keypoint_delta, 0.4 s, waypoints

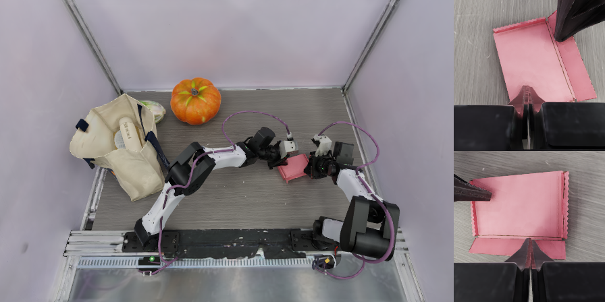R 305 911 435, -35 73 59, 93 21 29, 0. L 227 917 471, 88 47 3, 4 0 -100, 0. Camera 962, -2 87 50, 100 2 0

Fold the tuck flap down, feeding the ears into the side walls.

R506512481492473522491473524 L500500500500500500500500500
